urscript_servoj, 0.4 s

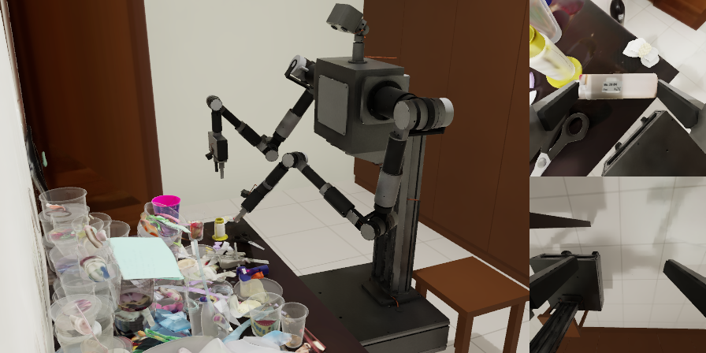R joints 119 -73 -83 -104 15 136 -3, 390 -428 91, -2 0 -100, -2 -100 0, 82. L joints -91 -102 155 -107 18 82 -20, 416 -43 59, 46 -41 -79, -66 -75 0, 70. Camera 956 1674 864, -32 -88 -34, -94 34 0
servoj([2.0803, -1.2819, -1.4482, -1.8213, 0.2697, 2.3705, -0.0461]) # right
rq_move(1) # right
servoj([-1.5848, -1.7733, 2.7027, -1.8738, 0.3194, 1.4385, -0.3456]) # left
rq_move(38) # left

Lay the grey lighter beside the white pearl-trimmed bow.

servoj([2.0760, -1.2793, -1.4453, -1.8223, 0.2717, 2.3707, -0.0479]) # right
servoj([-1.5570, -1.7828, 2.7164, -1.8699, 0.3380, 1.4205, -0.3269]) # left
rq_move(79) # left
